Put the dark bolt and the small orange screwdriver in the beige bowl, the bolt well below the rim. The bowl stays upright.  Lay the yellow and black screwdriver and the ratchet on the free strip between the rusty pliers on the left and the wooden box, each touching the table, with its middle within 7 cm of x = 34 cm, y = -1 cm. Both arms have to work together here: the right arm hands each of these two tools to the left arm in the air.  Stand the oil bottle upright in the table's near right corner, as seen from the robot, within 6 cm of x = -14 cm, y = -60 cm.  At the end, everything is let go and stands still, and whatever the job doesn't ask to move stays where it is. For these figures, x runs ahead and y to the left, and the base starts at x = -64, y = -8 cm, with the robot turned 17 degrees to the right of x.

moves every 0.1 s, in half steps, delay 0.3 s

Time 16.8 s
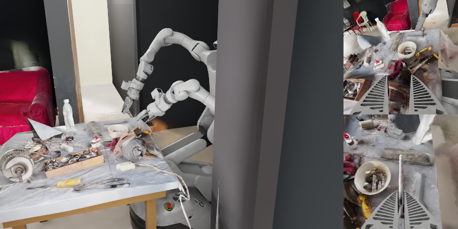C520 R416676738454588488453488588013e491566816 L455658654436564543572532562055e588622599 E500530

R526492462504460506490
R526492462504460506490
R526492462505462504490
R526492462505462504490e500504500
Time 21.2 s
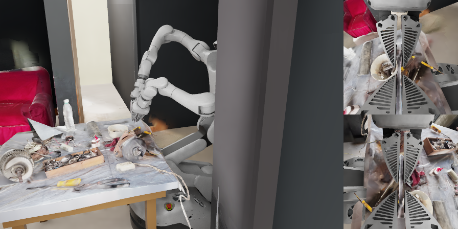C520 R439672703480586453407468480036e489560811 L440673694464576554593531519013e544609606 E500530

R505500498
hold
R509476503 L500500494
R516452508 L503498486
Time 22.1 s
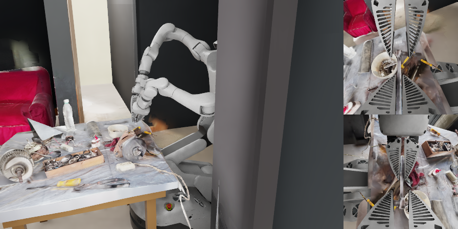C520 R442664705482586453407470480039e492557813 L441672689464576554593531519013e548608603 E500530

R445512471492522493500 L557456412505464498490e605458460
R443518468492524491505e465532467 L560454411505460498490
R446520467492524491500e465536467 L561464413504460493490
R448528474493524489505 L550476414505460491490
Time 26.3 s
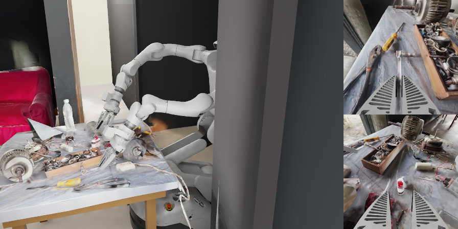C520 R393680668464577447417499555059e473588776 L411694581444578471455500589013e540614610 E500530

R487542464 L501514503
R491532470 L501512503
R494528473 L501512503
R498516480499498502460 L501508503500500500520
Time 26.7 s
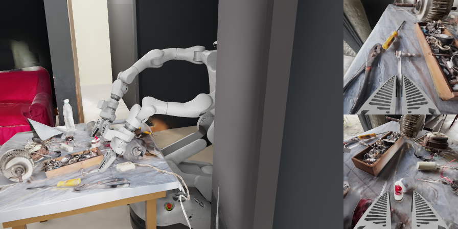C520 R387690662464577447417499555059e474598764 L411697581444577471454500589013e540614611 E500530

R502506488500498500460 L501506504500500500520
R502500494498498499478 L499504504500500500517
R503500497498500499494 L501504503
R503502497498500499494 L504504501
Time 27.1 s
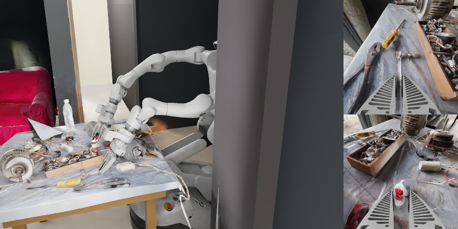C520 R386694659464577447416499555033e476602758 L411698581444577471454500589022e540614611 E500530

R501500496500500500494 L504504501
R501498496500500500504 L502504501
hold
hold
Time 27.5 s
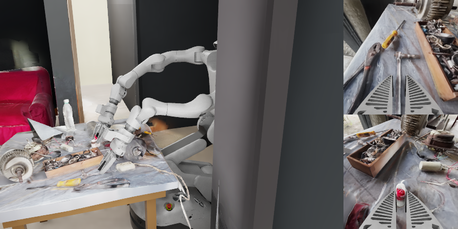C520 R386694659464577447416499555025e476602758 L411698581443577471454500589031e540615611 E500530

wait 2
R501464498 L504466506
R501428498 L508434507
R499402516497494501500 L513410506497512501500
R503398535497488501500 L516404510496522501500
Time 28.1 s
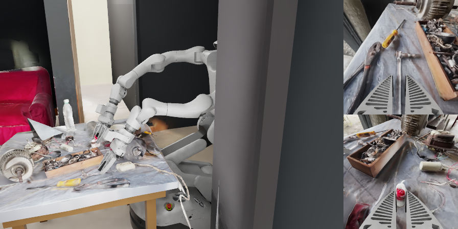C520 R387693658465577447416499554025e475601759 L412697581444577471454500589031e541614610 E500530

R513434574499486502500 L519400506493530502500
R521472604501488503500 L518400508492534504500
R526490617499488502500e513486625 L525408508490536503506
R526486615497488501500e521496619 L528412510490536503506e550426458
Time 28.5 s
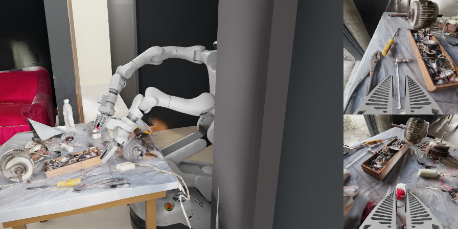C520 R389678663468577444413500550025e473591768 L414681584441577476464501593031e545610606 E500530

R530494618499490497500 L534424518490536503505e555426462
R530496618498490499500 L533424520492534506500
R525488612497488501500 L539440534491534508500
R528488611497488501500 L543456546490536505500
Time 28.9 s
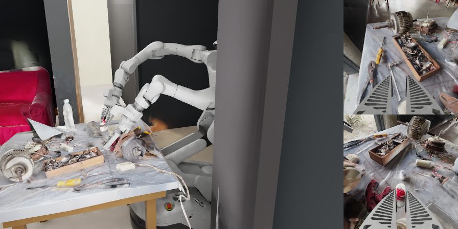C520 R396677685473577442409499541025e475586791 L419665590435576490491505599036e554600598 E500530

R528486611497488501500 L552478558490536503505e563460483
R528488611497488501500e556516578 L554482565492536504505
R528488611497490501500e558520571 L553478567492536506500
R533498613498490499500 L555484567492536506500
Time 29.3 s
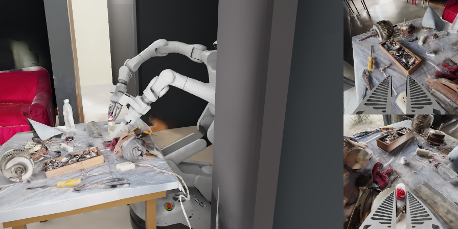C520 R403677708479577440405500532025e484585809 L428656600433574504517510598038e565590593 E500530

R532496612498488499500 L558492572492538504500
R528490611497488501500 L558494572492538504500
R526492615497490501500 L557492574492538504506
R528492615497490501500 L559494575492538504506
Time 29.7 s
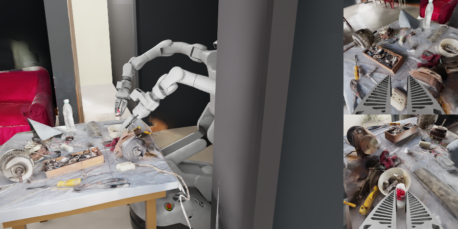C520 R410677731485577438403500524025e494588822 L439653615433572518542516590041e577584592 E500530

R527504613499488502500 L559494575492538504505e535496503
R526516610499488502500 L559496575493536502500e528500503
R519556574499488502500 L556514578492538499500
R514592541500488500500 L542510576493538502500
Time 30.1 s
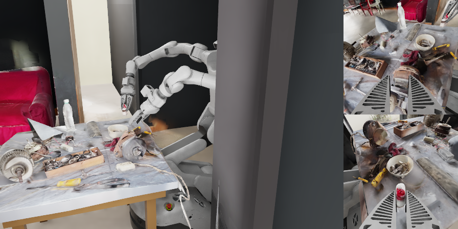C520 R418676756491577436401500514025e504592830 L451649632438572533566524572047e585581592 E500530

R512588515501488498500 L520506572493538502500
R508572507503492499500 L506512570493538502500
R506546502 L481512568494540504506
R502528501 L465516564496540505506e418558504
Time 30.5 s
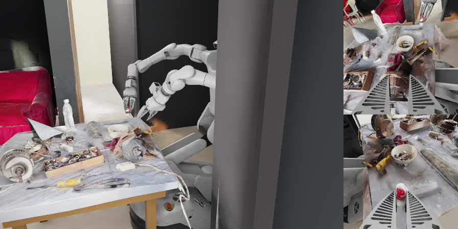C520 R420688766496576435400499506025e504595829 L460652646449574543582526551048e584583592 E500530

R500520500 L453516556496536505505e412554510
R500520500 L453522552497530503500
R498512499 L468508531499518502500
Re491494495 L484492516501506503500
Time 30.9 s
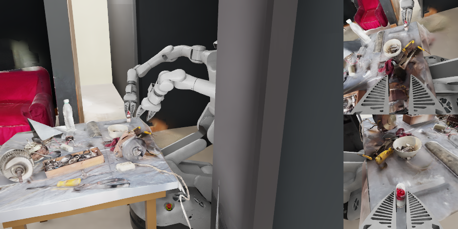C520 R421695766497577436400500504025e501597827 L456656656459576551591530529053e574589592 E500530

Re493492496 L495494502
hold
hold
hold
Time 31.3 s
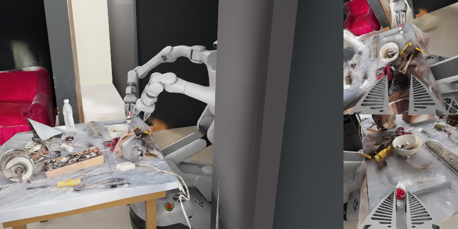C520 R421697766497576435400500505025e500598826 L451658661464576554593530520054e564594594 E500530

hold
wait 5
R502500501500500500532
R500500500500500500532
R501500498500500500519
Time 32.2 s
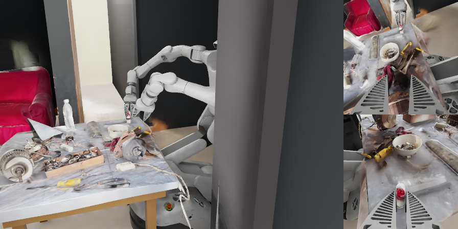C520 R420697766497577436400500504025e500597826 L451657661463576554593531520054e564594594 E500530

hold
hold
hold
hold
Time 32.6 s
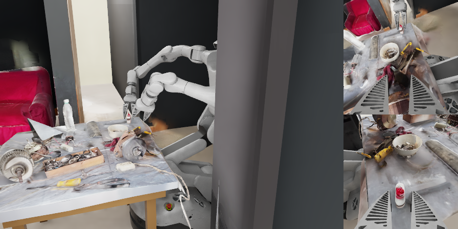C520 R420697766497577436400499504054e500597826 L451657661463576554593531520054e564594594 E500530

R500476523
R502450545
R501424559503504499500
R497412564504508499500
R506418519509518499500
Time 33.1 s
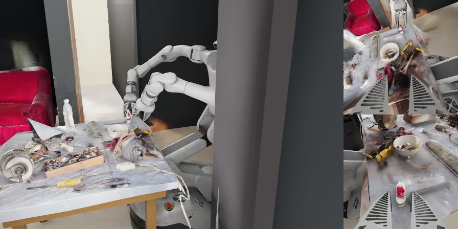C520 R421694768497577436400500503054e502596827 L451657661463576554593531520054e564594594 E500530

R520434477514526496500
R527450427511526498496
R525458396514526503500e535464514
R531462373516526503495e520470509
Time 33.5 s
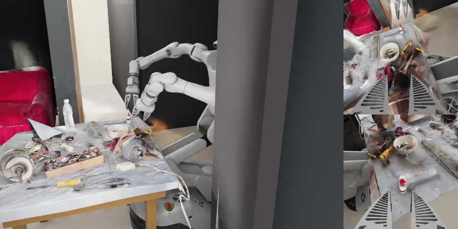C520 R426683777496582443401504513054e510591833 L451657661463576554593531520054e564594594 E500530

R540468364516526501500
R551484382517522499500
R560510404519520494500
R568528413520518492500
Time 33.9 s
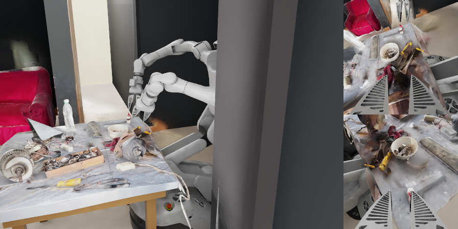C520 R431679760488586450404503529049e514587835 L451657661463576554593531520054e564594594 E500530

R569534416520516490500
R551552437520516492495
R526570460519514494495
R512570472510508495500
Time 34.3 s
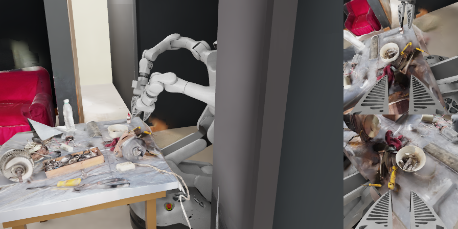C520 R439677737481590462411501545049e504577829 L451657661463576554593531520054e564594594 E500530

R498564480
R499538489e485522489
R500514494e494516498
R502506501
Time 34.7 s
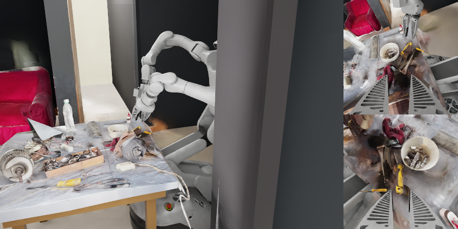C520 R443689729482594472415499553044e492572819 L451657661463576554593531520054e564594594 E500530

hold
hold
hold
hold
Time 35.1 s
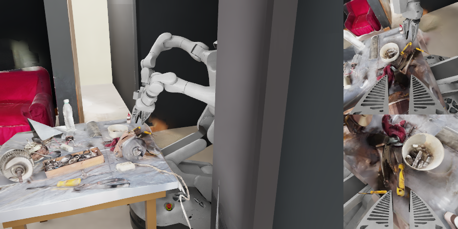C520 R443692728482594472415500553044e490574817 L451657661463576554593531520054e564594594 E500530

hold
R498522495500506500500
R495546490499512502500
R497548484497508501500
R499538485
R496526488
R497520490
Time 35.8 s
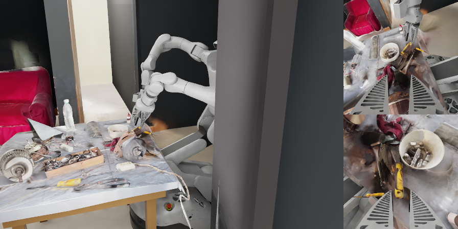C520 R442697727480594473418499557044e489576816 L451657661463576554593531520054e564594594 E500530

R498510493500498500460
R500502494500498500460
R499498496498500499474
R501498496498500499475
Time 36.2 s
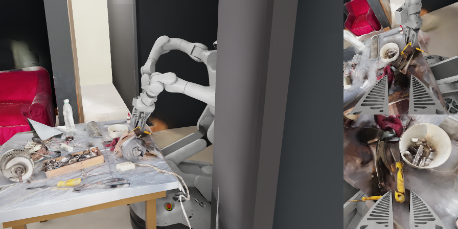C520 R442703726480594473418499557026e487579814 L451657661463576554593531520054e564594594 E500530

R501500496500500500475
hold
hold
hold
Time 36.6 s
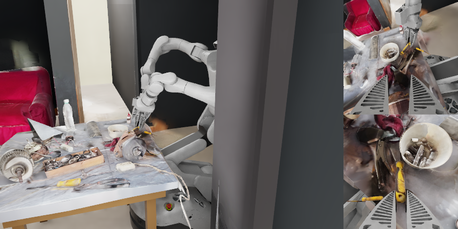C520 R442703726480594473418499557026e487579814 L451657661463576554593531520054e564594594 E500530

hold
R512470489
R523442482
R518430485498486506490
R509436492499474510490
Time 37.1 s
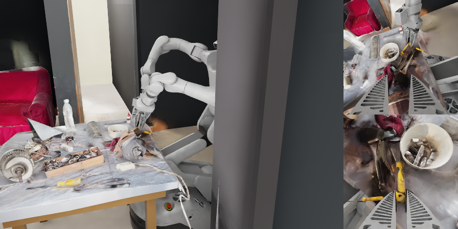C520 R442702725480594473418499557026e487578814 L451657661463576554593531520054e564594594 E500530

R504444495500470513490 Le501480498
R499450496499468515490 Le501478498
R496458486499466515490e515500518 L498492495
R494462479500466513490e508500509
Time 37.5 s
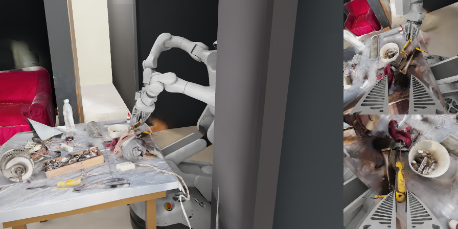C520 R445690722479593470412496547026e489574816 L451658661464576554593530520054e564594594 E500530

R493470470500466513490 L505508504
R491472465500466513490 L504504501
R488470456497464514490 L494502530e487486502
R485468457499464515490 L489502557e473490506
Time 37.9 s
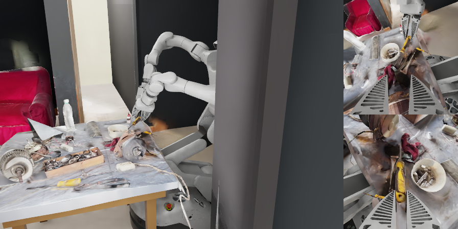C520 R444681718478590463403485522026e491572818 L451658661463576554593531519054e564591594 E500530

R484470461499466515490 L483496581
R484472461499466515490 L484500596
R488478466499470510490 L487504593
R489480471499476510490 L488504580
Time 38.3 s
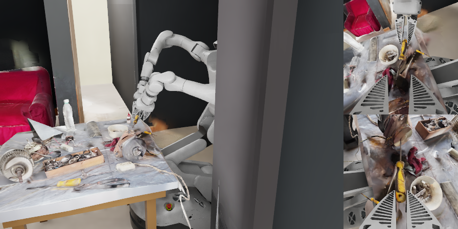C520 R441675709479588457403475497026e490570816 L449658670463575554593531520054e560591595 E500530

R493490485500486506490 L493502546
R499498497 L499502516
R499500504e499508502
R499500504 L499502497
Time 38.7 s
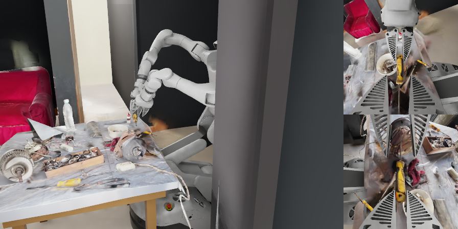C520 R439671703481586453407469482026e489568815 L447658685463575555593531520054e552593597 E500530

R500504506 L499502497
R501504504 L499502497
R501504504
hold
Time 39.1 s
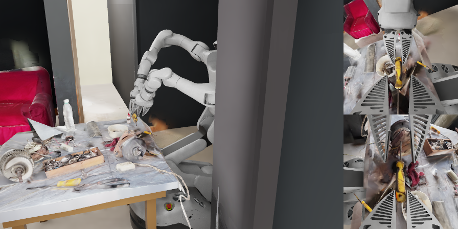C520 R439671703481586452407469481026e489569815 L447658686464575555593531519054e551593598 E500530

hold
hold
hold
hold
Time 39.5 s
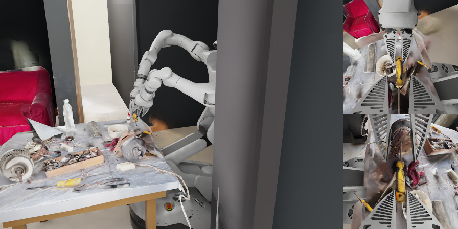C520 R439671703481586453407469481026e489569815 L447659686463576554593531520054e550593598 E500530

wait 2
L489522513
L478542528
L478546533
L481538530501500498500
L487530525
L490526522
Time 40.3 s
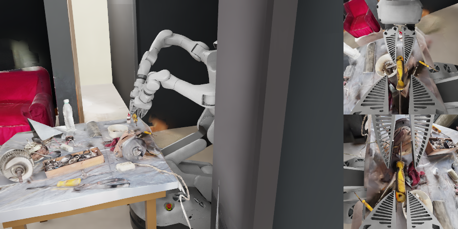C520 R439671703481586453407469481026e489569815 L444664689463576554593531520054e548595600 E500530

L494518511500500500460
L499508504500500500460
L500504500500500500464
L500502500500500500476
